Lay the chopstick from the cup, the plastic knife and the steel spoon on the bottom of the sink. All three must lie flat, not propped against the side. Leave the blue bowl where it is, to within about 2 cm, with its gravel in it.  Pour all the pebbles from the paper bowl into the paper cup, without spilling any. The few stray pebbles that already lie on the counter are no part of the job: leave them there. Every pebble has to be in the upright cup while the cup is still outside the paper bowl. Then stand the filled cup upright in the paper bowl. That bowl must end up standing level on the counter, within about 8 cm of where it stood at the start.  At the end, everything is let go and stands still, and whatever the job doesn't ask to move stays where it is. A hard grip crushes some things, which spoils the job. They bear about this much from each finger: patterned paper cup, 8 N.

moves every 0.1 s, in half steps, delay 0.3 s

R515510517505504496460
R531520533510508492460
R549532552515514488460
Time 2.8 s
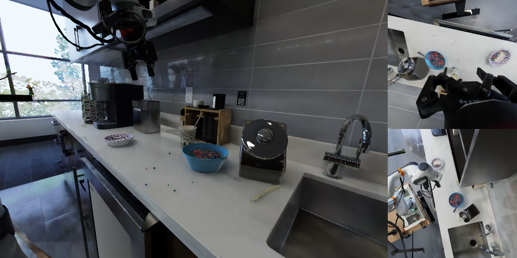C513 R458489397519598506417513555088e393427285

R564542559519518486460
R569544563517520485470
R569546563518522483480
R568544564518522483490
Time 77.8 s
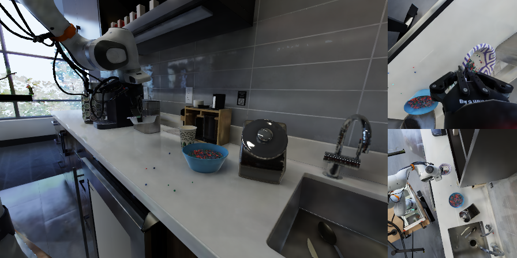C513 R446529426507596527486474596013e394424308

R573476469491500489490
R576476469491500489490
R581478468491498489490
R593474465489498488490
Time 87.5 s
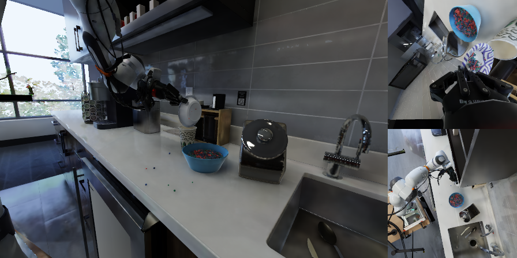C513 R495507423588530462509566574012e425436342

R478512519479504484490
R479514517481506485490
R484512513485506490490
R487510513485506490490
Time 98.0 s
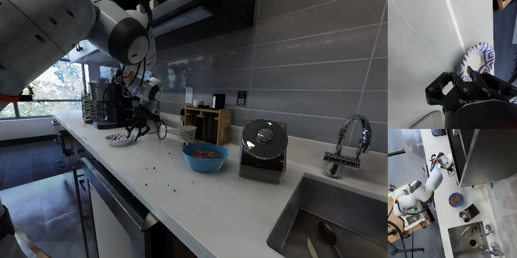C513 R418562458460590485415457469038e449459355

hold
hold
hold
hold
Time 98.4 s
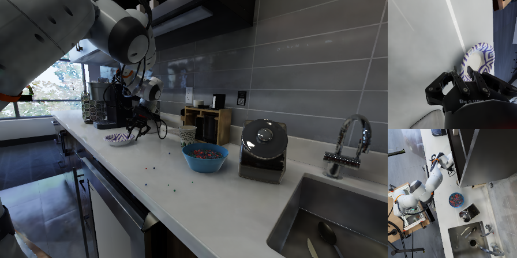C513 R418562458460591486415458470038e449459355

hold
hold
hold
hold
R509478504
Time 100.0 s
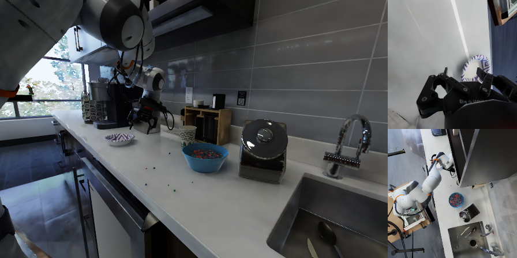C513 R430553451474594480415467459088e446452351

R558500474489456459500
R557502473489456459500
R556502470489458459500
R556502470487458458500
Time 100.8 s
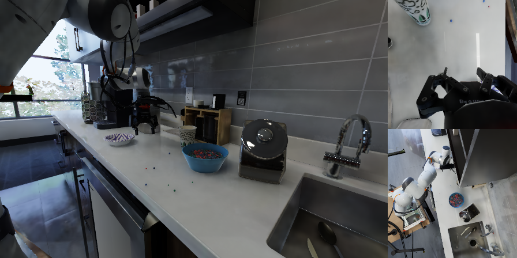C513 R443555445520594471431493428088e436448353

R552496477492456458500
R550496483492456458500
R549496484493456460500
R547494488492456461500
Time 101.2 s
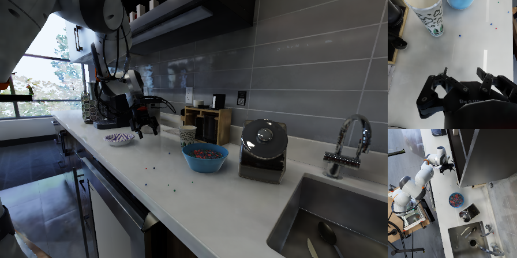C513 R450556440543586473445501416088e432445351

R547492488494456462500
R547490490494454462500
R546488492495454461500
R544486495495454461500
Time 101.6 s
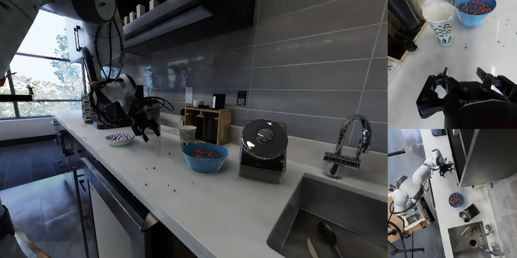C513 R458556436563575479464505407088e429442349

R540486498495456461500
R538484501497456462500
R533484505499460466500
R521486509500468474500
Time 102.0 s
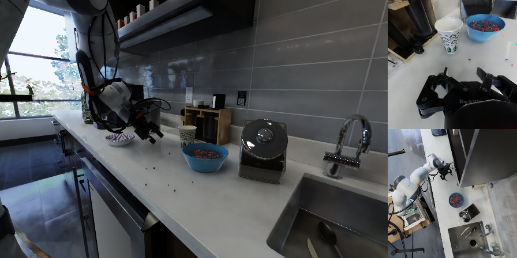C513 R466556432579560491486505401088e426439347

R514486514503472478500
R511484519504474479500
R509484523505476482500
R509486523505476482500
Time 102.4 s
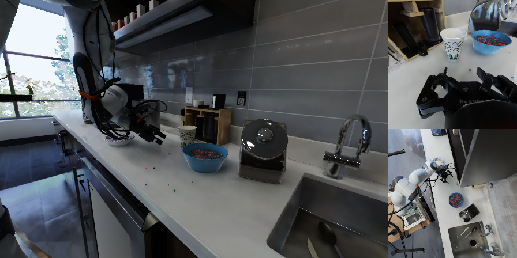C513 R472555430588548502502501400088e425438345

R503488524506482487500
R501488524506482487500
R501486527504480486500
R500486529506480487500
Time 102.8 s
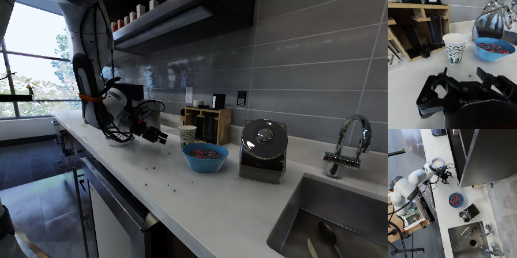C513 R475553429591541510511499401088e424437344

R497488527507486490500
R492490526509490494500
R488490528508492496500
R487490530508492496500
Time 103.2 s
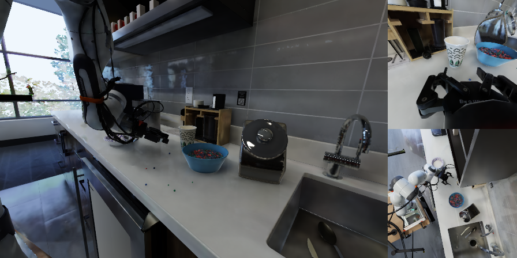C513 R477553429592537514517497401088e424436343

R487490530508492496500
R491494525507494497500
R496496517
R501498510
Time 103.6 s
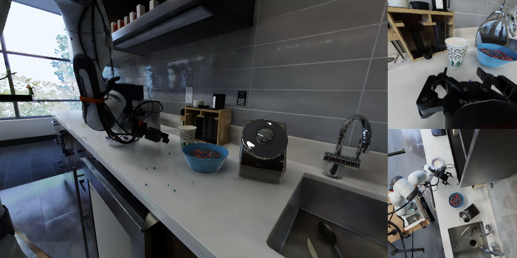C513 R476552430592535518520498402088e424436343

R503500507
R502500504
hold
hold
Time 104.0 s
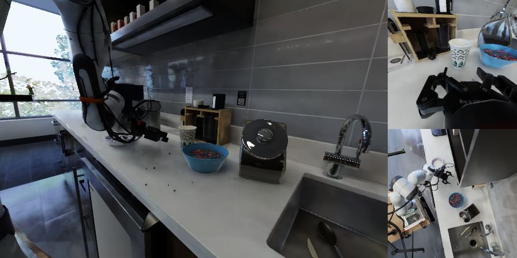C513 R475551432592534520521500402088e423436344

R500504500
R500504500
R500504500
R500504500
R500504500
R500504500
R500504500
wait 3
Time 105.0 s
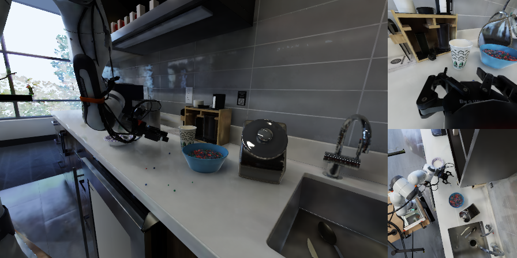C513 R475551432592534520521500402088e423436344

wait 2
R522500503
R546502507
R565506510
R575510514
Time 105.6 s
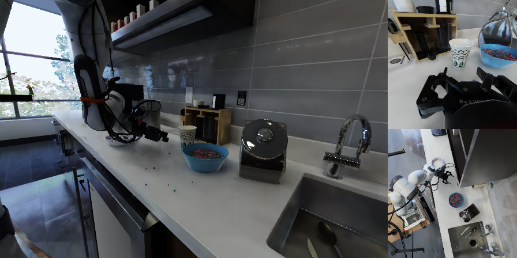C513 R476551433592534519521500402088e424437344

R574514515
R565516517498498506500
R545514515498498506500
R536512514497496505500
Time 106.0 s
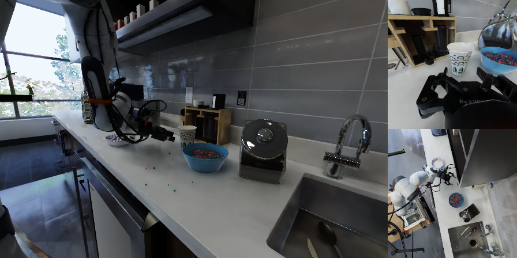C513 R486551433593532519519500402088e426438345

R529510514497496505500
R529510514497496505500
R524508511497496505500
R522510510497496505500
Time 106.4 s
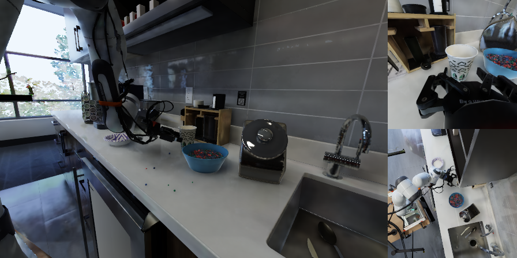C513 R492552435593532518519501402088e429440346

R521510509497496505500
R521510509497496505500
R519508508496496507500
R518508509496494507500
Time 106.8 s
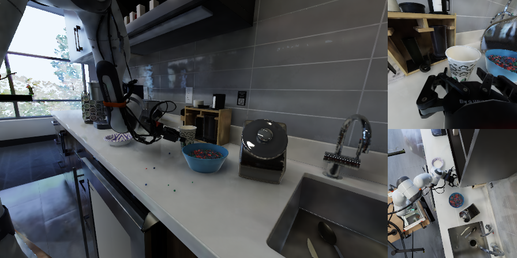C513 R496552436593532518518501402088e431440346

R516508508497494505500
R513508506497496505500
R508508506497496505500
R504508505497496505500
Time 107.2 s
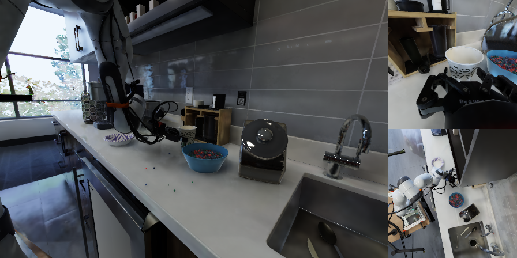C513 R498552436593532518519501402088e432441347

R504508505497496505500
R502506504497496505500
R502506504497496505500
R503504502497496505500
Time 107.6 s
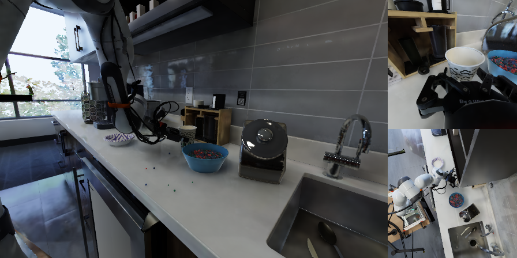C513 R499552436593532518518501402088e432441347

R503502502
hold
hold
R496498499
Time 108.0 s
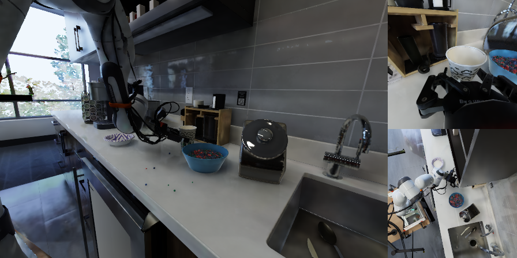C513 R499553437592534519520500402088e433441346

R496498499
R497496498
R497496498
R497496498
R499496497
R499496497
R501498496
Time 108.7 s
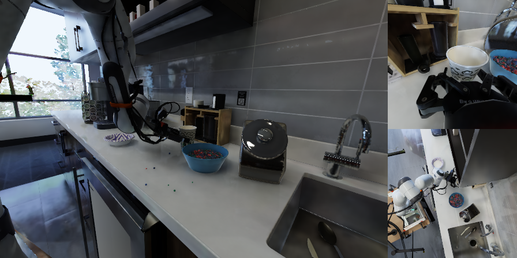C513 R499553437592535519521500402088e433441346

R501498496
R501498496501500498491
R501498496501500498491
R501498496501500498493
R501498496
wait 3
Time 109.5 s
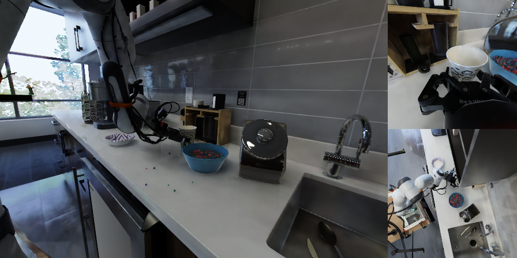C513 R499553437592535519521500402079e433441346

hold
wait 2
R500488500
R500478500
R500468500
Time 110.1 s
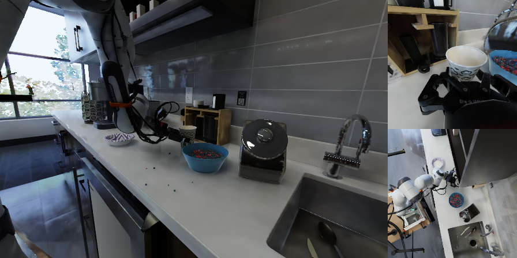C513 R499553437592534520521500402079e433441346

R498462499
R497450498
R495438497
R493430496494500506500
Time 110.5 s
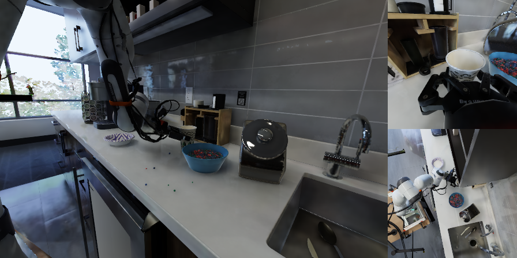C513 R500549437592532520521501402079e431439344

R493422496494500506500
R493444496494500506500
R492468494494500506500
R491494496494500506500
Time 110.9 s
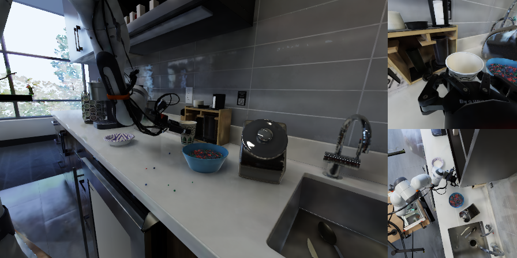C513 R500540437593532520520502402079e428436341

R492506497493500507500
R493510500493500507500
R494508501493500507500
R496504502497500505500
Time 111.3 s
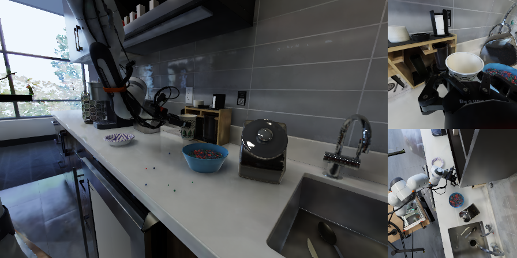C513 R500535437593531520521502402079e425434337

R499500504
R501498506
R501498506
R501498506
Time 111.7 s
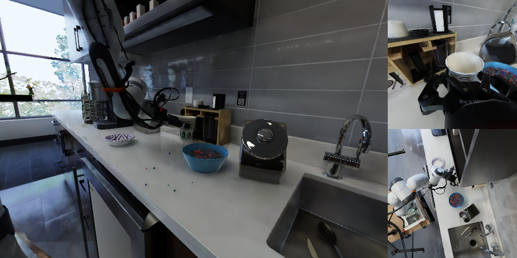C513 R499536436592534519520500402079e425433337

hold
hold
hold
hold
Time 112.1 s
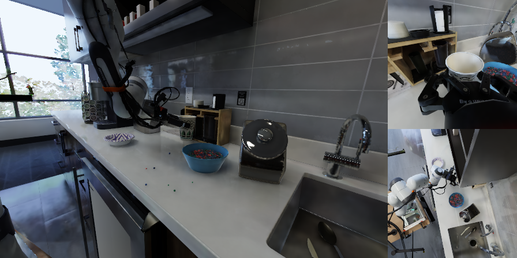C513 R499535437592534519520500402079e425433337

hold
R474502507500494500500
R448502513500488500500
R423500518498482499500
R407498517499480497500
R401492516499478497500
R425488508501482496500
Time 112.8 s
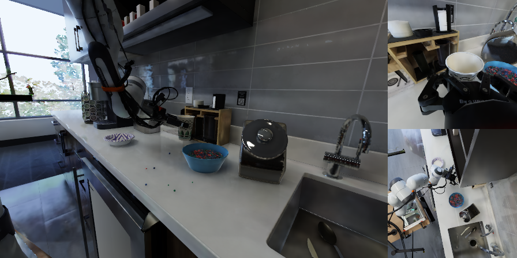C513 R494536439591536523524500403079e424433337

R426486506502482497500
R422488506503482495500
R410490510503478495500
R426490506503482495500
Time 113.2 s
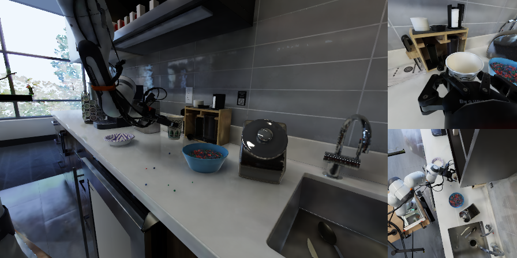C513 R481536443588536530533499406079e421432336

R423490507505482496500
R421490507505480496500
R410490512507478497500
R425490508507482497500
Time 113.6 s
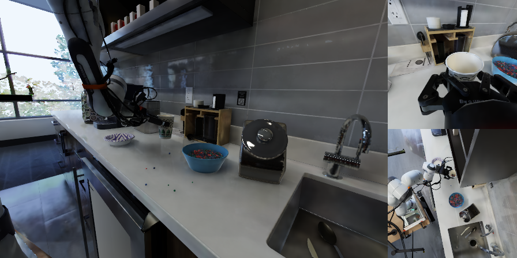C513 R469536446585537537541498409079e417431335

R423490507508482496500
R421492507507480497500
R410492510507478497500
R428492507508482498500
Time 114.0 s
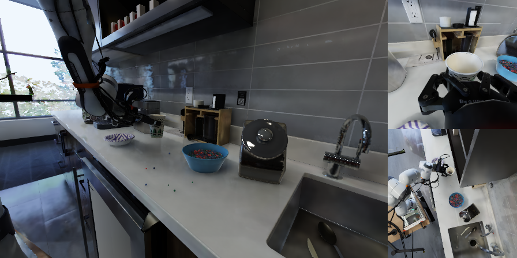C513 R458536448582537545549498413079e414430334

R425490508509482497500
R420490509508480498500
R409492511508478498500
R426492506508482498500
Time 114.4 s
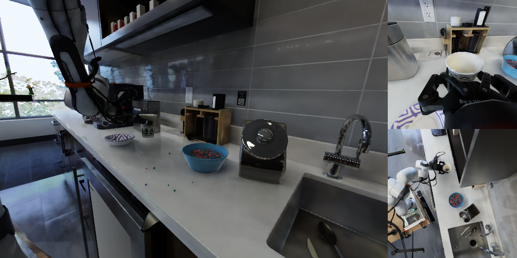C513 R446537451577537552556498417079e412430334

R423492507508482498500
R422492509508480498500
R411492511508478498500
R427494509508482498500
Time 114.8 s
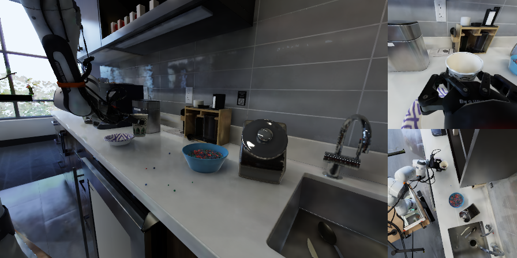C513 R434537453572537558564498423079e410429334

R430494508508482498500
R435496507507484500500
R438498507507484500500
R443500506507486500500
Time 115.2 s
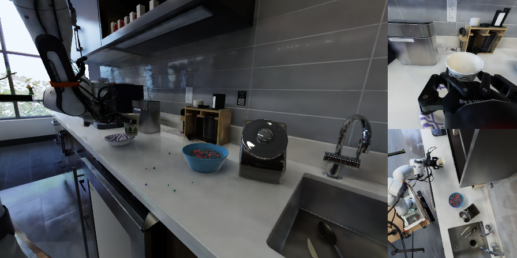C513 R422537455567536565570498429079e408429334

R452500507507488500500
R462502506506490502500
R468502505506492502500
R472504506506492502500
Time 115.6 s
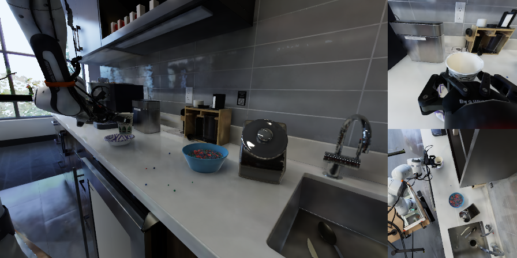C513 R415536456563536569574498433079e407429334

R472504506506492502500
R472504506506492502500
R471504507506492502500
R474504507506494502500
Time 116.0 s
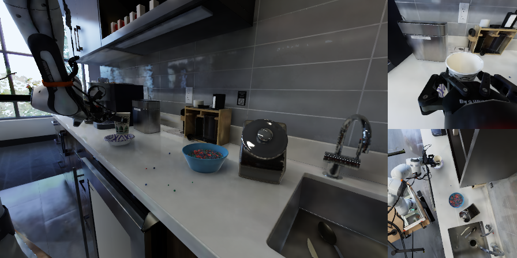C513 R411536456561536571576498435079e406429334

R479504506506494502500
R484504506506496502500
R488502507506496502500
R491502506506496502500
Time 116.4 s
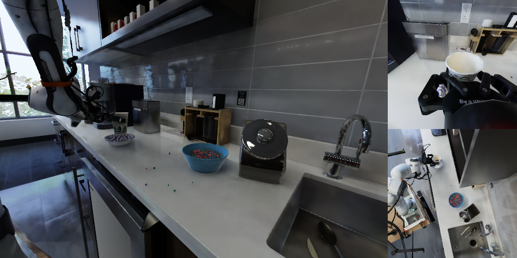C513 R408536457559536572578497437079e406429334

R491502506508496503500
R491502506508498503500
R493504503506498502500
R496502502
hold
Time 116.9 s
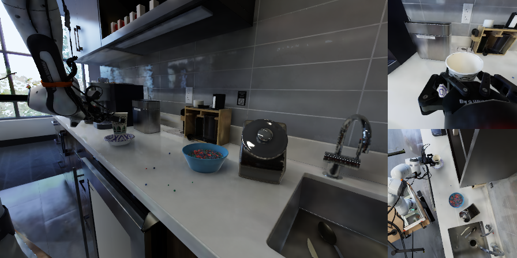C513 R407536457558535573578499438079e406430334

R503498499
R504496498
R504496498
hold
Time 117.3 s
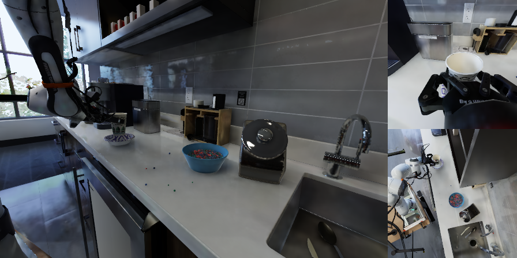C513 R406537458557535574579500439079e406430335

hold
hold
hold
hold
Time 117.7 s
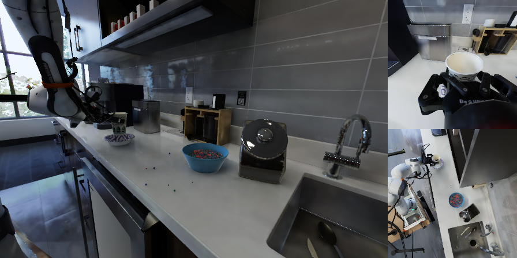C513 R407537457558534574579500438079e406430336

R498522499
R500544500
R500544500
R499554502
R499552504
R498546506
R497542508
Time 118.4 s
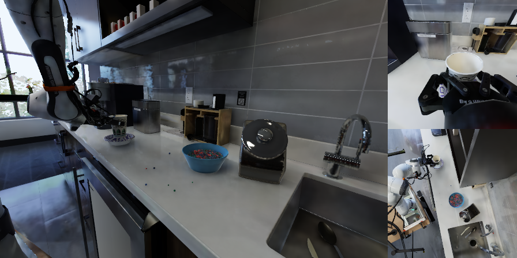C513 R407542457558533574579500438079e407431338

R497536508
R496528509
R496522509
R495522511
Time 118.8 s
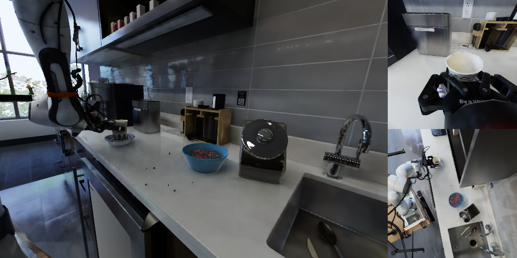C513 R407548456558533574579499439079e409434343

R495524511
R495526511
R495524511
R495520511498500503509
